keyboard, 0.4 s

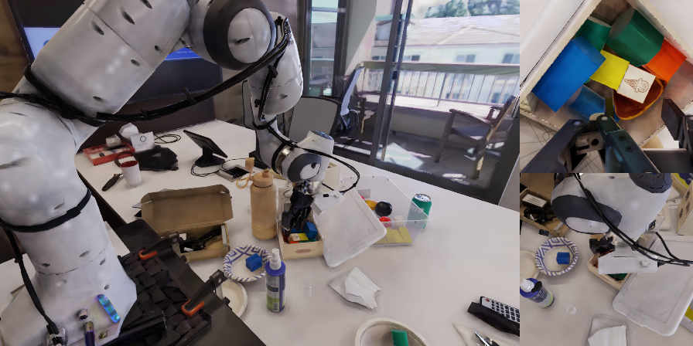R 91 567 731, -20 98 3, -69 -12 -71, 49. Camera 632, -1 43 90, 100 3 0

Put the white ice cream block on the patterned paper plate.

> d1 f9 k1 e1 l2 x1
